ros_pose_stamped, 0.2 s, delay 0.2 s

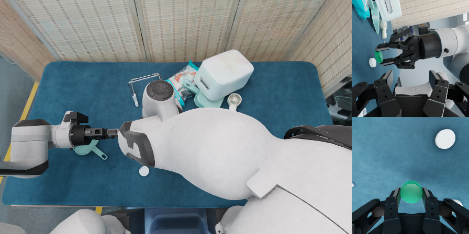R 373 51 97, 0 17 -99, -95 -30 -6, 37. L 348 173 169, -2 -100 1, -18 1 98, 61. Camera 118 -34 864, 37 -1 -93, -7 -100 -2
right_pose: {position: {x: 0.3733, y: 0.0514, z: 0.0973}, orientation: {x: -0.805, y: 0.588, z: 0.048, w: 0.069}}
right_gripper: {position: 0.0368}
left_pose: {position: {x: 0.3479, y: 0.1734, z: 0.1692}, orientation: {x: 0.701, y: -0.071, z: 0.056, w: 0.708}}
left_gripper: {position: 0.0610}

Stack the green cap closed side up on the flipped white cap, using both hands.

right_pose: {position: {x: 0.3654, y: 0.0438, z: 0.1259}, orientation: {x: -0.775, y: 0.582, z: 0.153, w: 0.191}}
right_gripper: {position: 0.0000}
left_pose: {position: {x: 0.3461, y: 0.1606, z: 0.1683}, orientation: {x: 0.702, y: -0.071, z: 0.056, w: 0.707}}
left_gripper: {position: 0.0606}
